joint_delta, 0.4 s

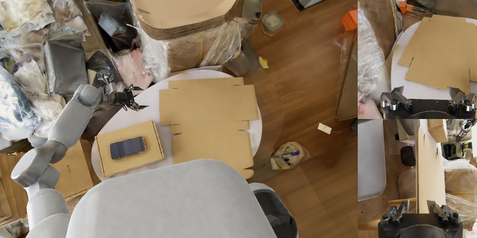R joints -111 71 9 62 -68 -4 62, 57 -231 8, 93 12 -35, 36 -5 93, 37. L joints 17 -64 36 -52 -22 0 53, 533 23 96, 7 -74 -67, -99 -10 2, 88. Camera 103 -52 1196, 25 -6 -97, -21 -98 0

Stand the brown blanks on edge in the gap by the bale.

R525499503516503501467489
